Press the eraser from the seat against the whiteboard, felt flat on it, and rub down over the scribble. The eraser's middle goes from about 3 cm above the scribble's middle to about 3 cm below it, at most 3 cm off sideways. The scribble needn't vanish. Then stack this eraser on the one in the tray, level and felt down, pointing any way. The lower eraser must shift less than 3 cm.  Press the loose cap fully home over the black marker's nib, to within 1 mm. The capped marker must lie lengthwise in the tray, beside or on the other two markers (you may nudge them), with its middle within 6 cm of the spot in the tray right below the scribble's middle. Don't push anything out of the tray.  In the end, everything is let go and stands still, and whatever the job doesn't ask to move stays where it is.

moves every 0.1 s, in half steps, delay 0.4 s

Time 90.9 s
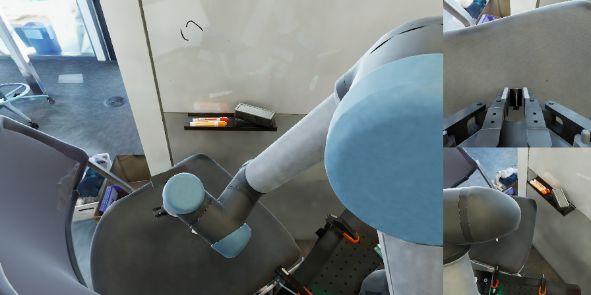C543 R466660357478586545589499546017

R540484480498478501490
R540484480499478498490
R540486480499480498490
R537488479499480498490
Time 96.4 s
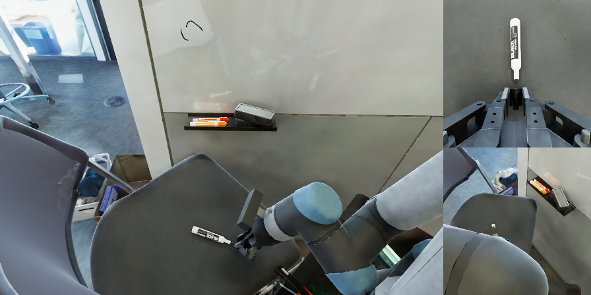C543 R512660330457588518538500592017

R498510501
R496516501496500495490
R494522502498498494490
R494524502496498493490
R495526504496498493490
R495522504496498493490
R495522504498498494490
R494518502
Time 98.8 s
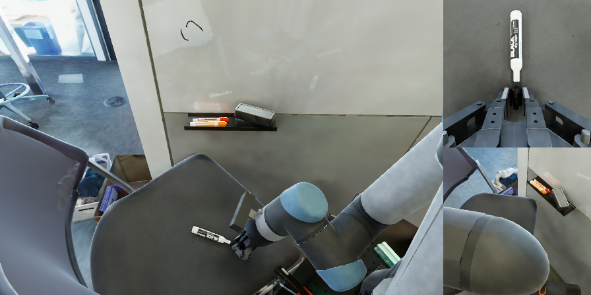C543 R510665331461591516537500593017

R487504506500500503490
R487504506
R487504506502500506490
R488504505
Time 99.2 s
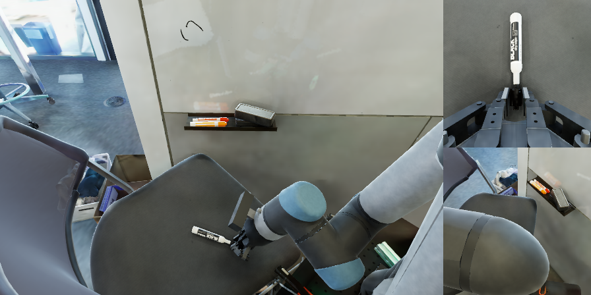C543 R509665331461591516537500593017

R490504503502500506490
R491504502502500506490
R493504501501500507490
R493504501501500507490
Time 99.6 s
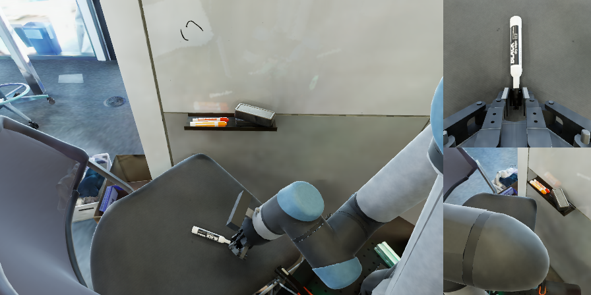C543 R508665332460590516537500593017

R491504502502500509490
R493504501501500507490
R491504502502500509490
R491504502504500507490
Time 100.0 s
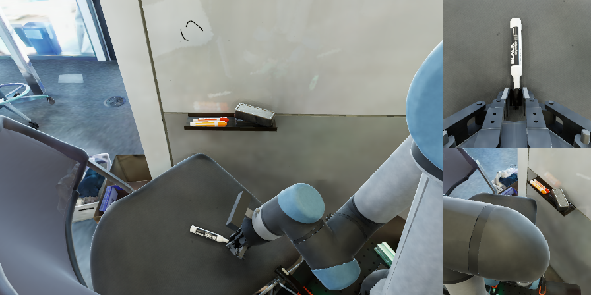C543 R507665333458589517537499593017

R494504502502500506490
R494504502502500506490
R494504502501502507490
R496504501502502506490
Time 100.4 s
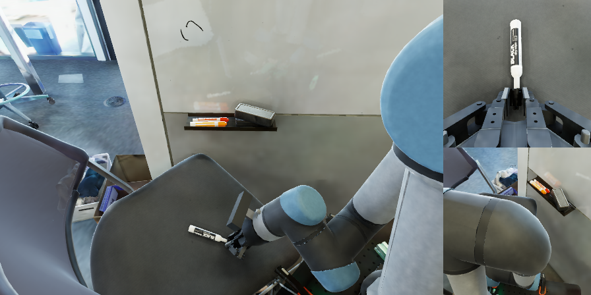C543 R505665333454587518537500593017

R497504500
R499504498
R499504498
R500500500
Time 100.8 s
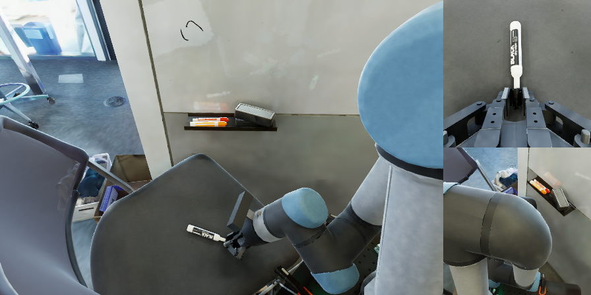C543 R504665333452585520537500593017

hold
hold
hold
hold
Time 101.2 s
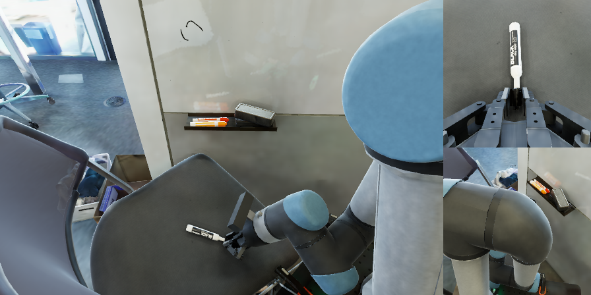C543 R504665334451584521537499593017

hold
hold
hold
hold
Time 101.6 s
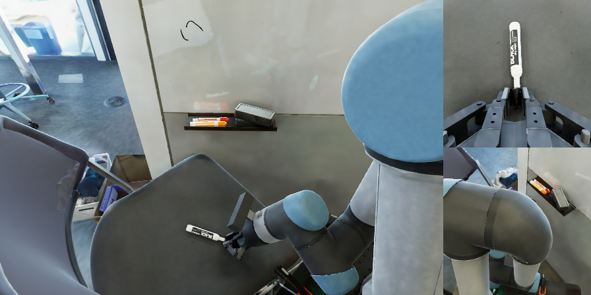C543 R504665333451585520538499593017

hold
R501500502500496500490
R503500500499494498490
R503500500499494498490
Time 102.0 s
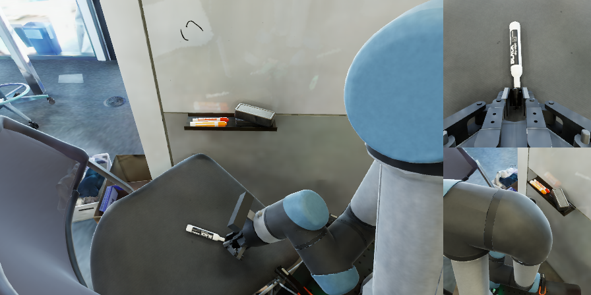C543 R504665333451585520537500593017

R504502502499496496490
R504502502498498494490
hold
hold
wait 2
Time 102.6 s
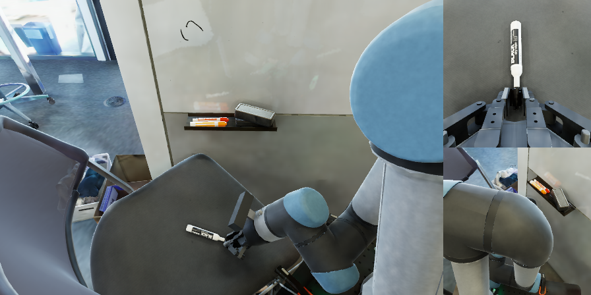C543 R505665333451585519535500594017

hold
hold
hold
hold
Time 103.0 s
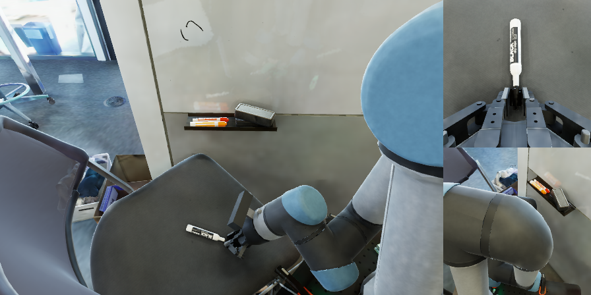C543 R505665334453586518535500594017

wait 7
R498500501
R496500501
R494500502
R494500502499500498490
R494500502
R494500502497500497490
R493500501496500495490
R493500501
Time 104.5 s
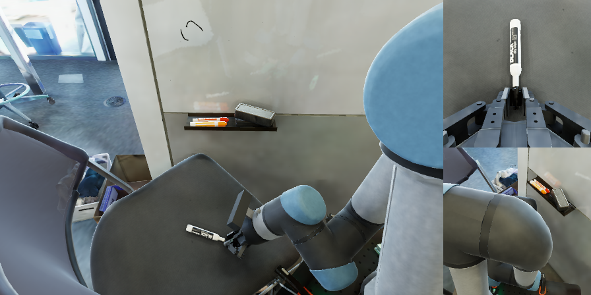C543 R505665334453586518535499594017

R493498501
R491498502
R491498502501500504490
R491498502502500506490
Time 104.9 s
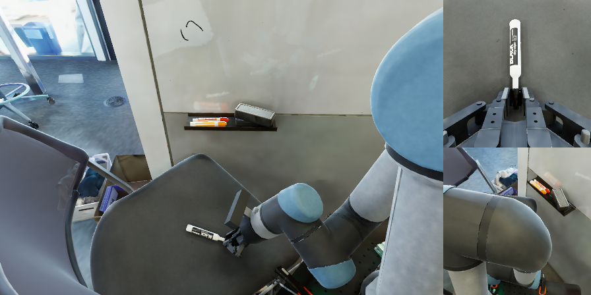C543 R504665334454587517535500594017

R491498502503500510490
R491500502503500510490
R491504502502502509490
R494504499501502507490
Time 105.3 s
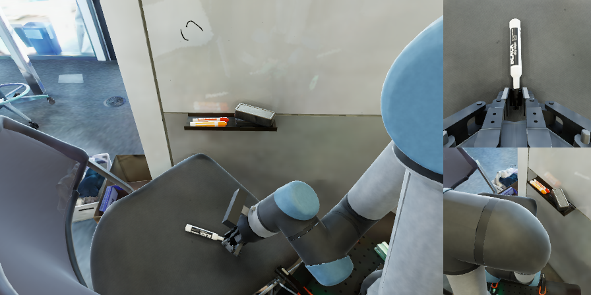C543 R503665335455587517535500594017

R497504500
R499504498
R500504497
R500500500
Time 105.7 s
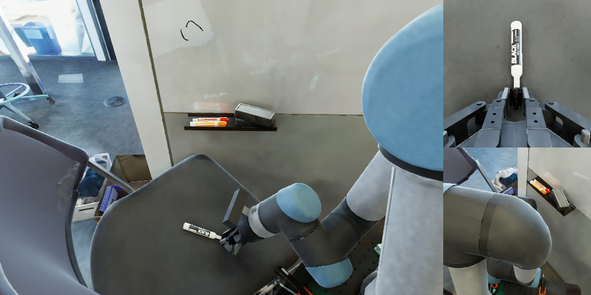C543 R502665335452586518535500594017

hold
hold
hold
hold
